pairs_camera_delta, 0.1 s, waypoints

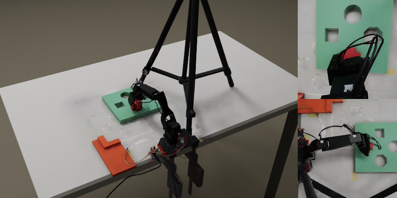R -55 14 1389, -23 60 77, 85 -25 45, 50. Camera 872, 0 -81 -59

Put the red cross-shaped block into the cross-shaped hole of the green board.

position x=+22 y=-17 z=-49 rotation rx=+3.7 ry=-2.5 rz=+2.0 grip=+3
